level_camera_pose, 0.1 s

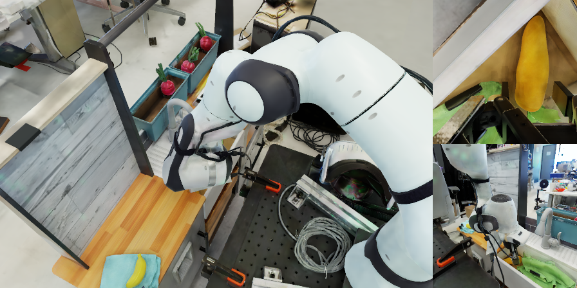R -86 968 578, -19 98 10, -92 -14 -38, 50. Camera 915, 0 79 61, 100 0 0
R478742395481598510408486462050

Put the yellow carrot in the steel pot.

R477745396481597512409486462049
